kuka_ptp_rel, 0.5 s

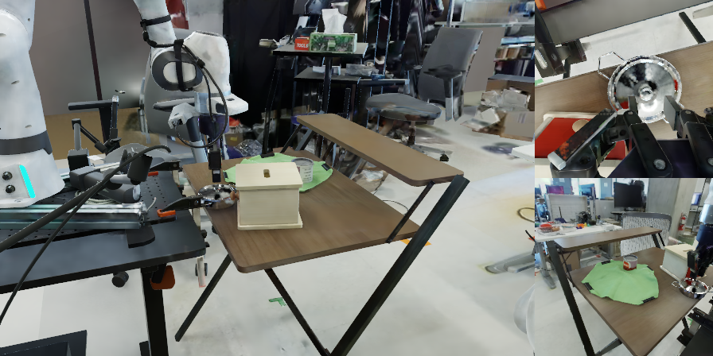R joints 3 16 -5 -150 3 167 7, 426 -19 78, 0 0 -100, 21 98 0, 36. Camera 213 -1038 486, 30 88 -37, 95 -32 0

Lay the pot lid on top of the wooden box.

PTP_REL {A1 -0.39, A2 2.77, A3 0.62, A4 0.58, A5 0.58, A6 2.20, A7 -0.35}
GRIP(36.2)
